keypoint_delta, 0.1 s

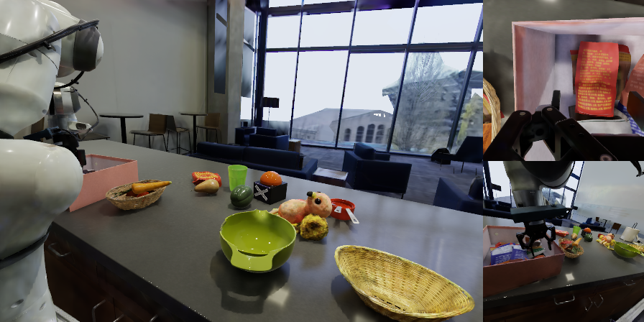R -614 292 831, 20 96 -21, -91 26 31, 71. Camera 382, 1 23 97, 100 -4 0

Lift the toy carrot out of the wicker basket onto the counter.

R545433493472511502506496505
